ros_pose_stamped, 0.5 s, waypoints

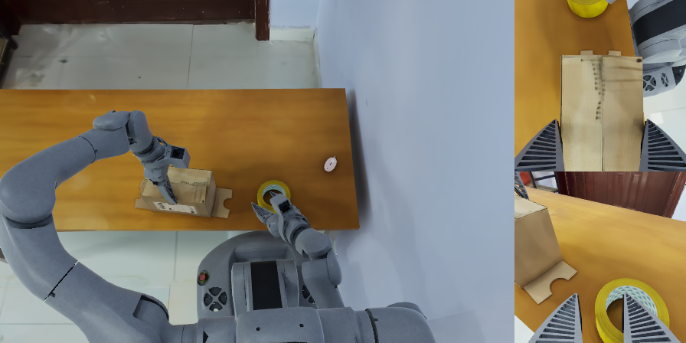R 428 -15 73, 68 36 -64, 47 -88 0, 58. L 485 247 139, -4 -17 -99, -98 21 1, 112. Camera -18 31 1287, 41 -3 -91, -8 -100 -1
right_pose: {position: {x: 0.4277, y: -0.0146, z: 0.0731}, orientation: {x: -0.879, y: -0.218, z: -0.410, w: 0.103}}
right_gripper: {position: 0.0580}
left_pose: {position: {x: 0.4848, y: 0.2470, z: 0.1393}, orientation: {x: 0.628, y: -0.774, z: 0.052, w: 0.068}}
left_gripper: {position: 0.1120}

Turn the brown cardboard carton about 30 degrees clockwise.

right_pose: {position: {x: 0.4276, y: -0.0144, z: 0.0732}, orientation: {x: -0.880, y: -0.218, z: -0.410, w: 0.104}}
right_gripper: {position: 0.0595}
left_pose: {position: {x: 0.4898, y: 0.2426, z: 0.1617}, orientation: {x: 0.605, y: -0.792, z: 0.052, w: 0.070}}
left_gripper: {position: 0.1091}
